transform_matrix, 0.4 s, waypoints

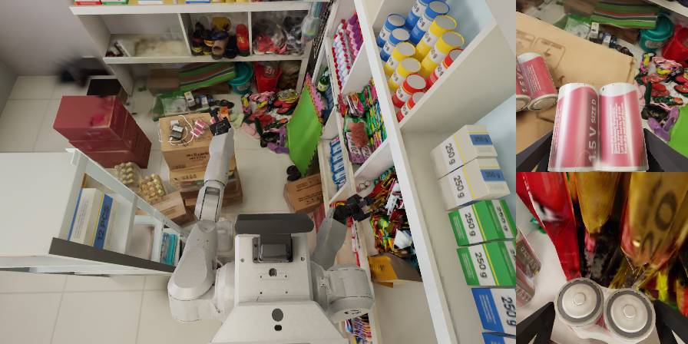R 372 -518 77, 31 -82 -48, -93 -36 0, 78. L 883 236 50, 70 26 -67, 44 -89 11, 67. Camera 16 44 1358, 39 -2 -92, -3 -100 1
right matrix: 0.173 -0.934 0.313 0.372 -0.449 -0.357 -0.819 -0.518 0.877 0.001 -0.481 0.077; gripper: 0.078
left matrix: 0.564 0.443 0.697 0.883 0.372 -0.890 0.264 0.236 0.737 0.111 -0.667 0.050; gripper: 0.067

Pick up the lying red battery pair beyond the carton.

right matrix: 0.176 -0.927 0.331 0.364 -0.440 -0.375 -0.816 -0.497 0.880 -0.002 -0.474 0.097; gripper: 0.080
left matrix: 0.488 0.343 0.803 0.858 0.273 -0.933 0.233 0.215 0.829 0.105 -0.549 0.087; gripper: 0.052
